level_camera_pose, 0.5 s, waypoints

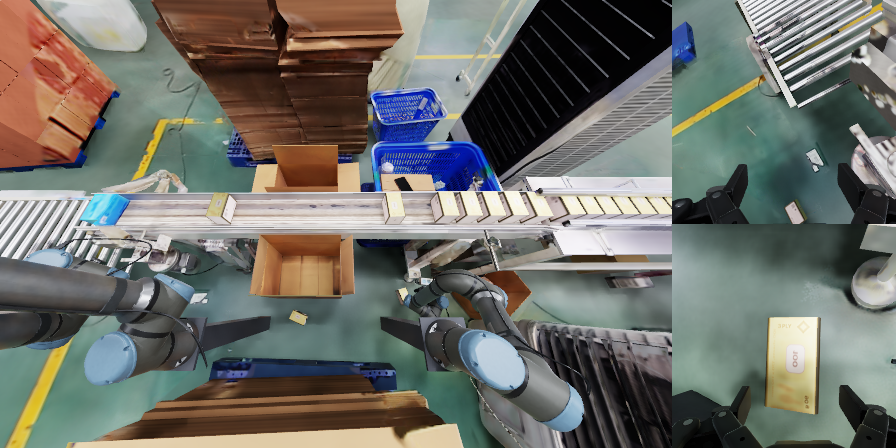R 550 1547 53, -31 94 11, 91 26 34, 88. L -964 733 92, -63 77 -3, 33 31 89, 87. Camera 779, -1 92 40, 100 1 0
R638887263469594511591526534088 L259683273437577497533531589087

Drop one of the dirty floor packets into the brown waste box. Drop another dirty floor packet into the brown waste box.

L255730245480597485516518597088
